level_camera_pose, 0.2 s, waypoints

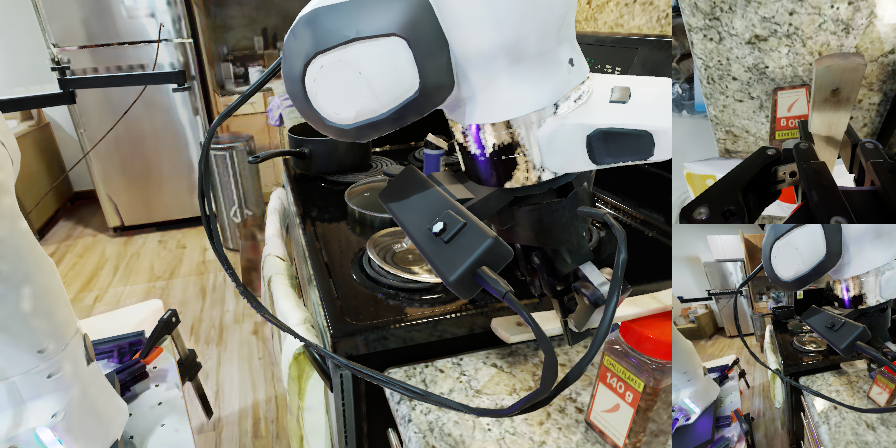R 186 258 308, 34 94 7, -21 1 98, 24. Camera 416, -3 44 90, 100 7 0
R546565327534594507479501598024

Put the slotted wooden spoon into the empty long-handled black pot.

R545551327533594509475500597000
